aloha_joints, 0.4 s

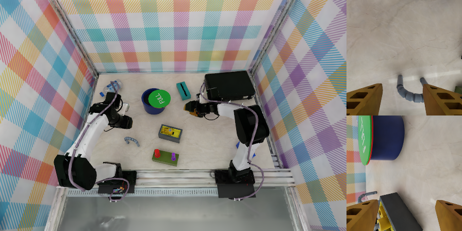R joints 15 105 57 -5 -46 32, 366 -80 89, 21 80 -56, 9 -59 -81, 63. L joints -8 70 59 -63 2 0, 247 268 155, 26 -7 -96, -14 -99 4, 45. Camera -172 1 967, 50 1 -87, -1 -100 -1
[-0.135, 1.223, 1.028, -1.096, 0.032, -0.001, 0.48, 0.266, 1.832, 0.997, -0.092, -0.810, 0.564, 0.67]

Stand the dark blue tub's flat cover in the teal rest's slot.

[-0.131, 1.210, 1.038, -1.006, -0.005, -0.005, 0.48, 0.268, 2.099, 1.048, 0.508, -1.162, 1.000, 0.68]
